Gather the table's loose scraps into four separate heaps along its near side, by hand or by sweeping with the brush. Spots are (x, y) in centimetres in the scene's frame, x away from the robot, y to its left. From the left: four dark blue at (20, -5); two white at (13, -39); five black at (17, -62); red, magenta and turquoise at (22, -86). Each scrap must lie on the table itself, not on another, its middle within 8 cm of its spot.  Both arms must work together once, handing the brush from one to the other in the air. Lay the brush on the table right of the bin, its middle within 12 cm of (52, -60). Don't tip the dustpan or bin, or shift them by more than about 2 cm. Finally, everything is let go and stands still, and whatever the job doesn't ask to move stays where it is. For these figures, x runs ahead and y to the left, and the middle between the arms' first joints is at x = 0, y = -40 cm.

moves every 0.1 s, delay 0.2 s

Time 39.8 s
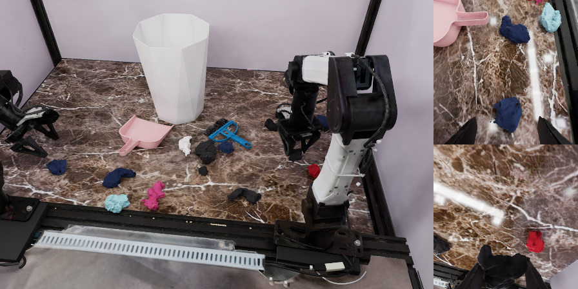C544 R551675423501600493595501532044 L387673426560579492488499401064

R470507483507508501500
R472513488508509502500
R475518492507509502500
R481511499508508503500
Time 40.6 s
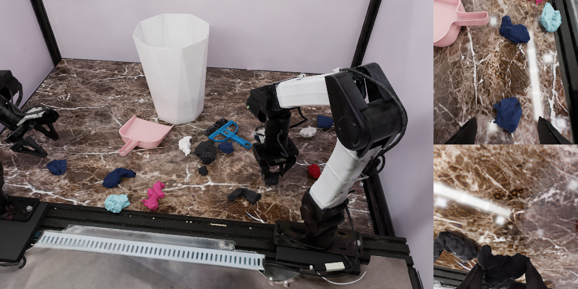C544 R536684409504600493597498525044 L387673426560579492488499401064

R495511511506502503500
R494508511507501503500
R494506511506501503500
R495506510506500503500
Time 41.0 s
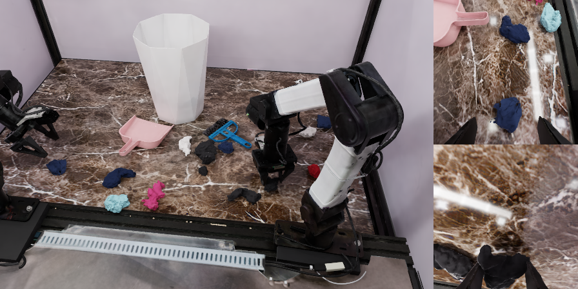C544 R536689409503600493597498523044 L387673426560579492488499401064

R496506510505500503500
R496505509505500503500
R496502509505500502500
R496499509505501502500
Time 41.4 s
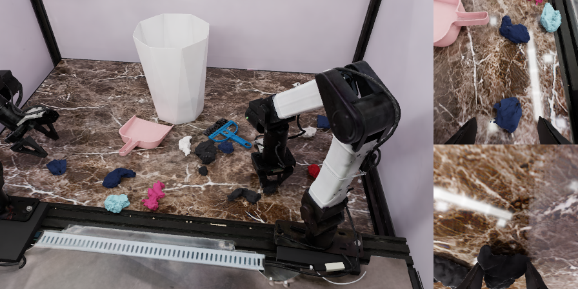C544 R536692409503600494597498523044 L387673426560579492488499401064

R496498509505500502500
R497497508505500502500
R497497507505500502500
R497497507505500502500
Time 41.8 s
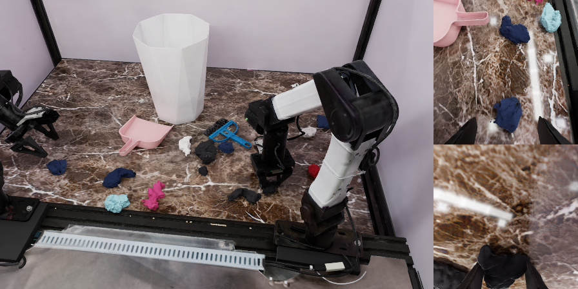C544 R535693410503600495597499523044 L387673426560579492488499401064

R498497506504500502500
R498496506504500502500
R498496505503500502500
R499497503
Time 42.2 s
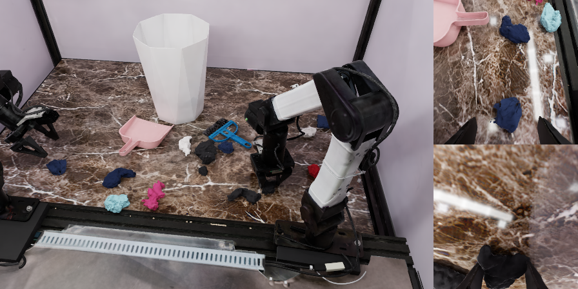C544 R535693410502600496597499523044 L387673426560579492488499401064

hold
hold
hold
hold
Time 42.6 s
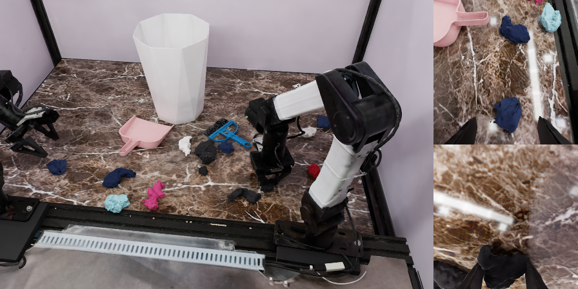C544 R534692411501600499597500523044 L387673426560579492488499401064

R501500499500500500524
R500500499500500500524
R496479502502502500518
R491459506504505500500
R480453513507507500500
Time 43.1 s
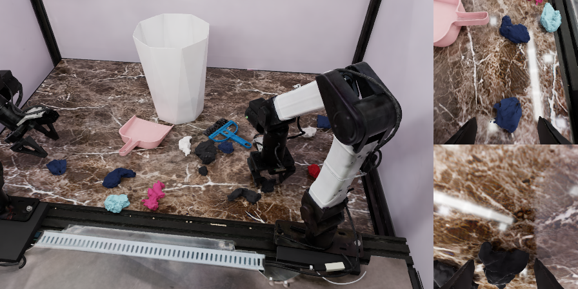C544 R534692411501600499597500522066 L387673426560579492488499401064

R470456519509509500500
R470469517508511498500
R470482517506513497500
R468489521507514496500
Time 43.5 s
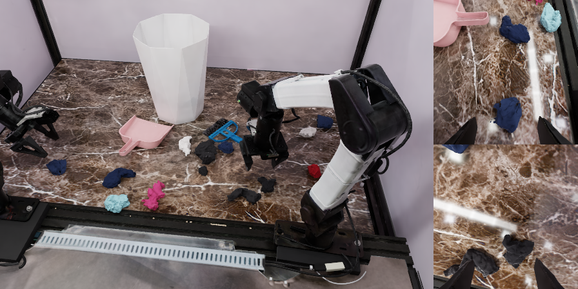C544 R527680416497600508598502519066 L387673426560579492488499401064

R466493525508514497500
R463496528510514498500
R461496531512514499500
R459497533513514499500
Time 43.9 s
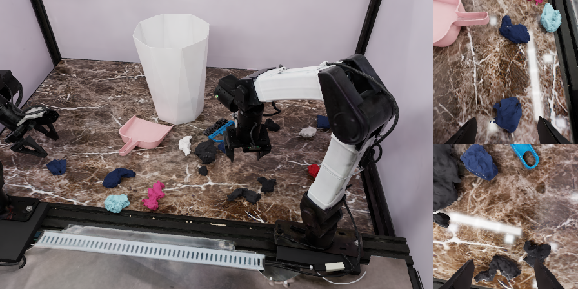C544 R517677420499599513599499511066 L387673426560579492488499401064

R460496533513513500500
R464496531513512500500
R471496528512511500500
R480496522509509500500
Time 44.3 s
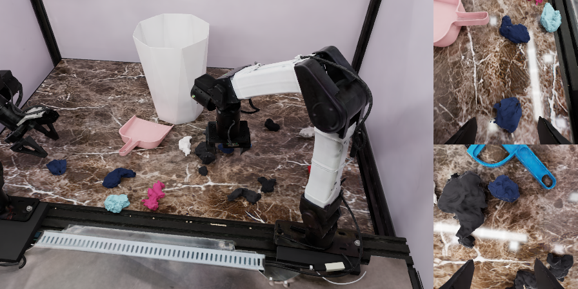C544 R505677426502598520600498501066 L387673426560579492488499401064

R483497519508507500500
R484497518508506500500
R483497517508505500500
R483497516507504500500
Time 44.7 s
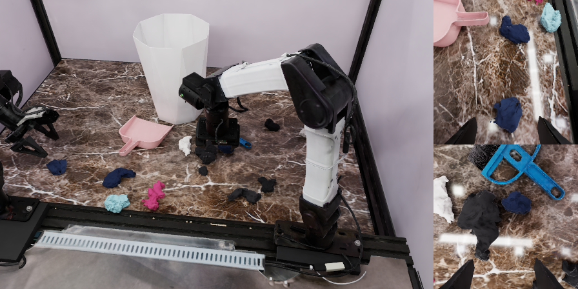C544 R500677430503597525600498494066 L387673426560579492488499401064

R485497515507504500500
R485497515506504499500
R485497514506504499500
R485498514506504499500
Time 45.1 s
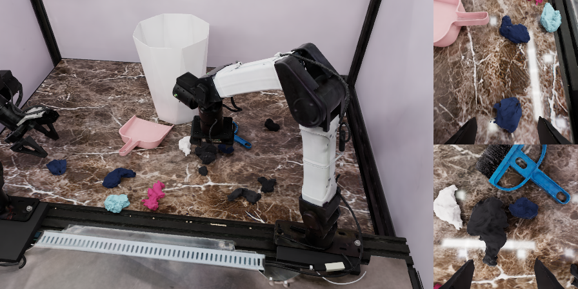C544 R497677432504596528600499491066 L387673426560579492488499401064

R490498511505503499500
R494498509505502499500
R495498508504502499500
R495497508504501499500
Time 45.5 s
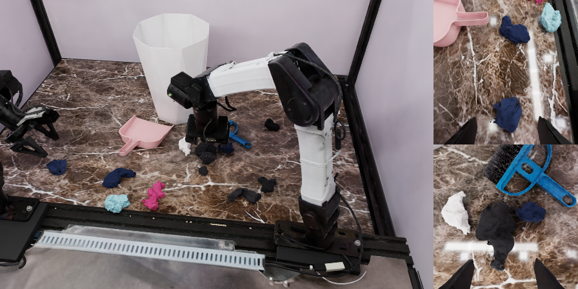C544 R494677434504595530599499489066 L387673426560579492488499401064

R495498508504501499500
R495497508504501499500
R495498507504501499500
R497499505
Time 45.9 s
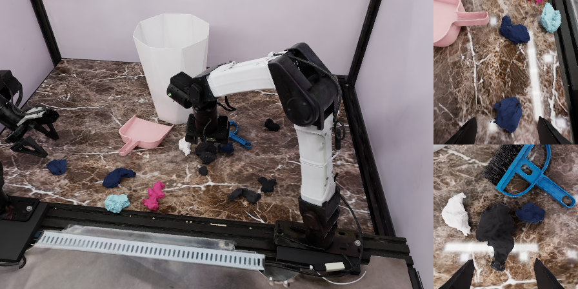C544 R494677435505595531599499488066 L387673426560579492488499401064

R499500503
hold
hold
hold
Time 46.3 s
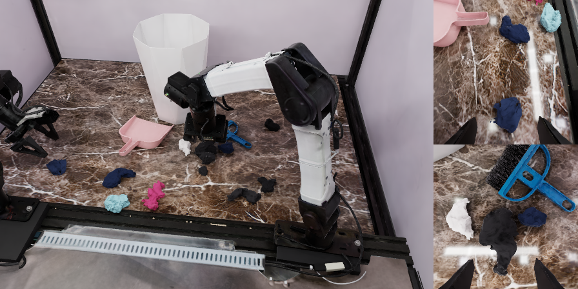C544 R493676436506594534599498488066 L387673426560579492488499401064

hold
hold
R499504505494506502526
R498507511488511504526
R498512514482516505517
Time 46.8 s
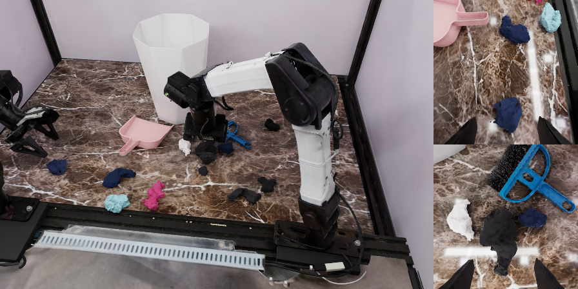C544 R493676436506594534599499487071 L387673426560579492488499401064

R504517511478519506500
R508522501475520505500
R508524492474519506500
R505524487478515505500
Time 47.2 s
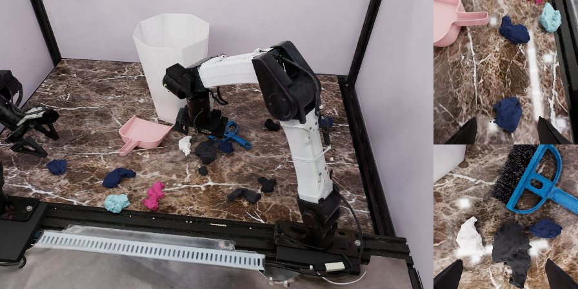C544 R489679444504597524596502474092 L387673426560579492488499401064

R505522485482511504500
R504518486487507503500
R503514489490505503500
R504512491492504502500
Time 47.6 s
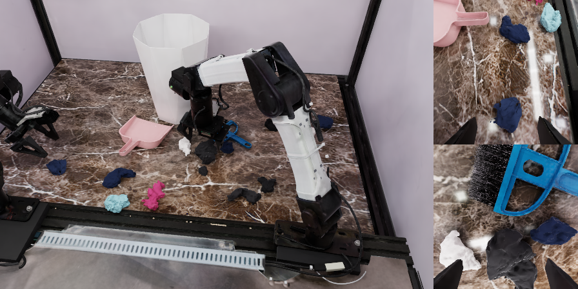C544 R490687444503600508592501461092 L387673426560579492488499401064

R505513493492504502500
R505514493493504502500
R505514493493504502500
R506514493493504501500
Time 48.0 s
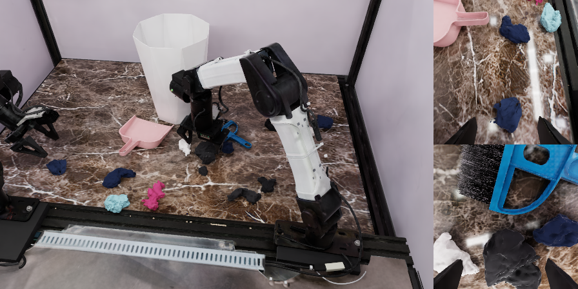C544 R490690443502600504591500458092 L387673426560579492488499401064

R506512492493503501500
R507511492494503500500
R507508492494502501500
R507506493495502501500
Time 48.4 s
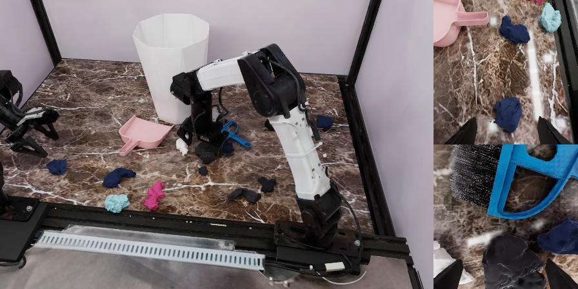C544 R489692443501600503590500457092 L387673426560579492488499401064

R508505492495502500500
R508506492494502500500
R507505492495502500500
R505503494496501500500
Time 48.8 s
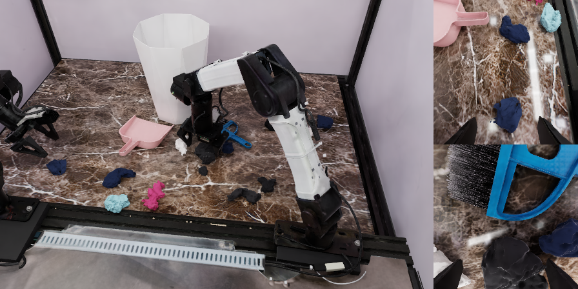C544 R489693443501600502590501456092 L387673426560579492488499401064

R504502494
R502500495
R502500496
R503500496499500499460
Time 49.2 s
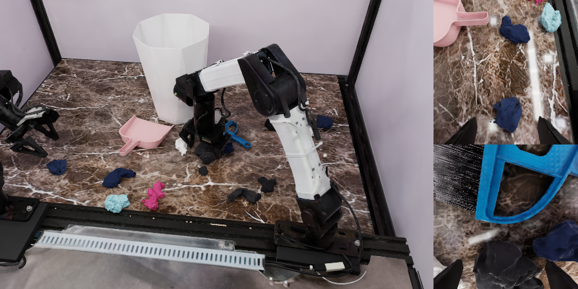C544 R491693442500600500589500455092 L387673426560579492488499401064

R503500496499500499460
R502500497499500499460
R501500498500499499460
R501500498500499499460
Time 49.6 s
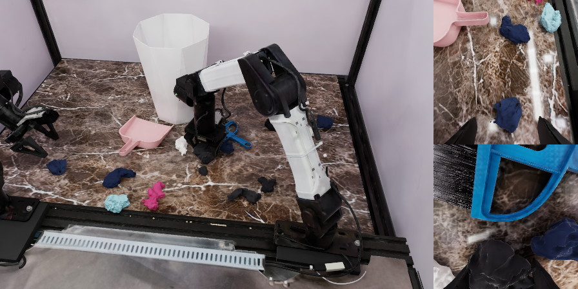C544 R491693441500600499589499455060 L387673426560579492488499401064

R501500499500500499460
R501500499500500499460
hold
hold
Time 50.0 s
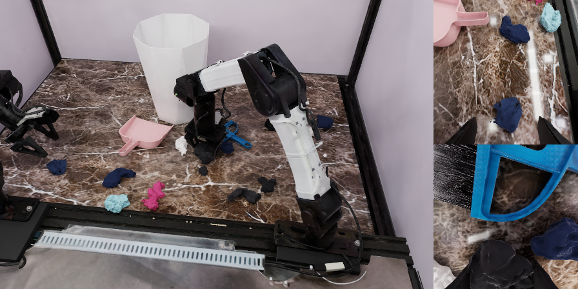C544 R491693441500600499589499455058 L387673426560579492488499401064

hold
R502479498500494500504
R502458497500489500500
R507446493500483500500
R507436492501479501500
R512438488503476503500
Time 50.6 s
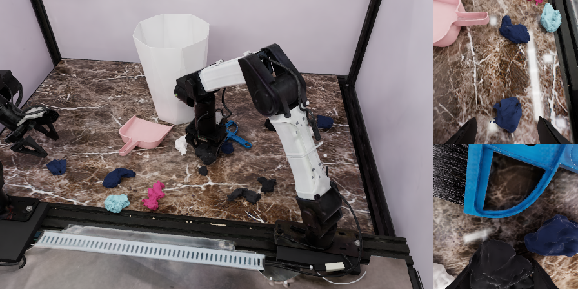C544 R492692440503600496591496458058 L387673426560579492488499401064

R517446483503475503500
R523462476503474503500
R529477471502474502500
R530492471502474501500
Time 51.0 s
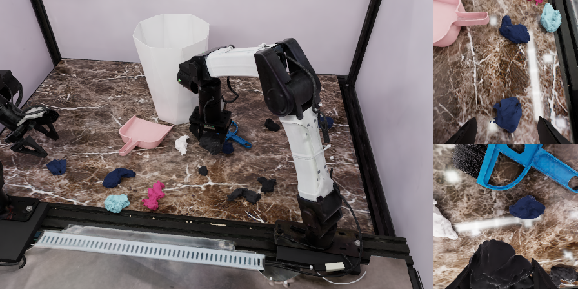C544 R496678435502600497597497476058 L387673426560579492488499401064

R526499476503474503500
R517511486504474504500
R509517495506475506500
R500514505507480506500
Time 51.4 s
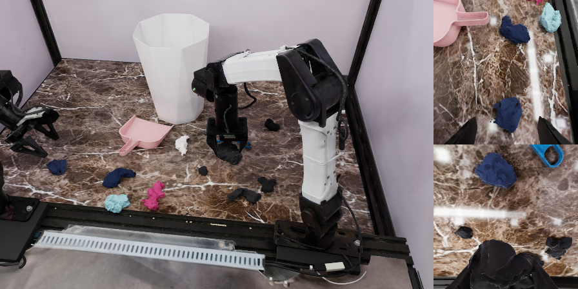C544 R508677422506600493600494498058 L387673426560579492488499401064

R494514511507486506500
R489510516508490507500
R489511516507493506500
R491511514506494505500
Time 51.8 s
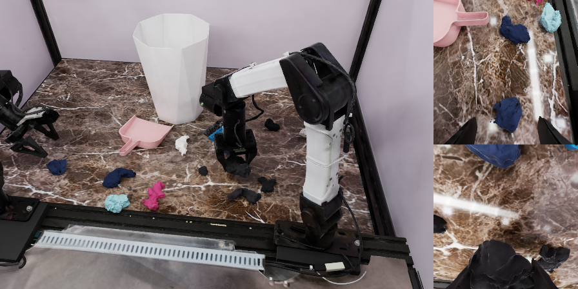C544 R512684419506600492599495515058 L387673426560579492488499401064

R492510514505495504500
R493510513505496504500
R493511511504496503500
R494510510504497503500
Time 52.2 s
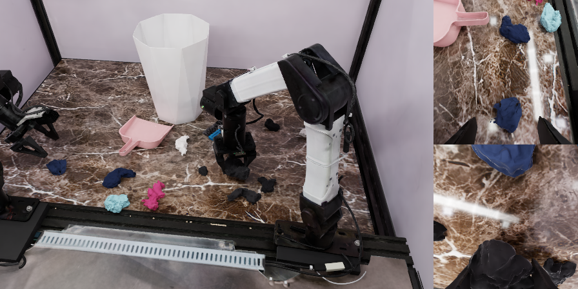C544 R511688420504600495598497519058 L387673426560579492488499401064

R493510511504497503500
R493508511503497503500
R493505511503497502500
R493502510503498502500
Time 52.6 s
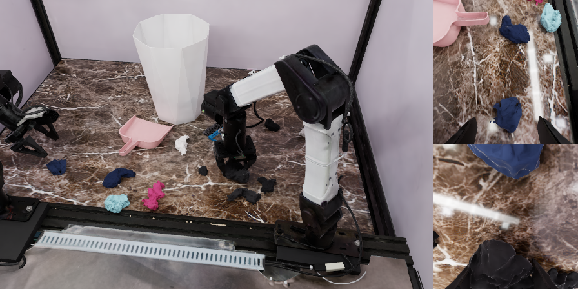C544 R511691420503600496598498520058 L387673426560579492488499401064

R493500510503498502500
R493499510503498503500
R494499510503498502500
R494499509503498502500
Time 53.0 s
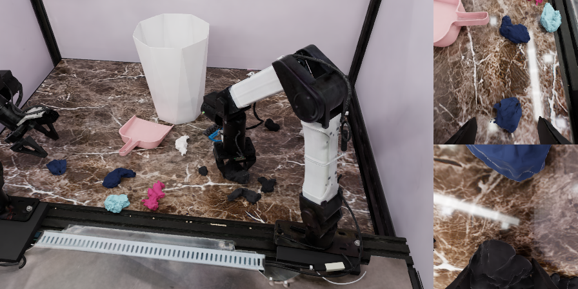C544 R511692420503600496598498521058 L387673426560579492488499401064

R495499507503499502500
R496498506
R497497505
R498497504
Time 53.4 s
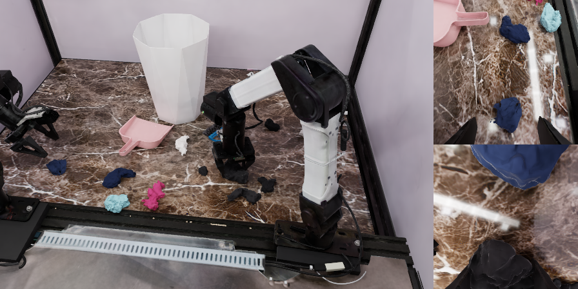C544 R510693421502600497597499523058 L387673426560579492488499401064

R499497503
R499497502
R499498501
R500498501
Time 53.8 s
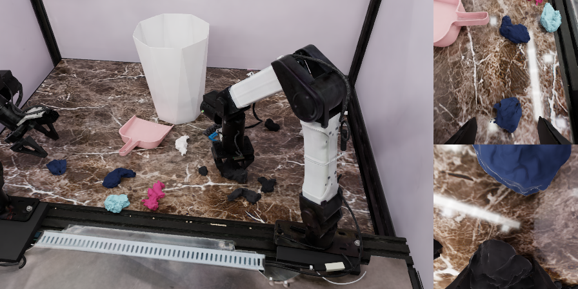C544 R510693422501600498597499523058 L387673426560579492488499401064

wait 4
R501499500500500500517
R501499500500500500517
R498480499502496501514
R495461498504492501500
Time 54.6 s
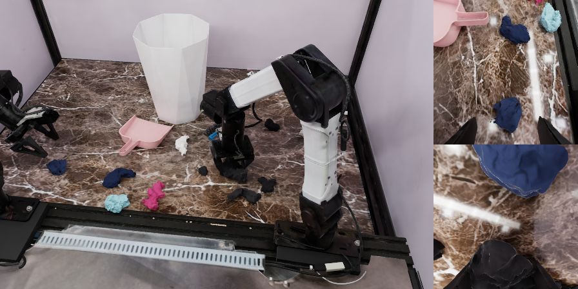C544 R509692422501600499597500523067 L387673426560579492488499401064

R486453496506487502500
R479454493508484503500
R474471486506482502500
R476487483504482499500
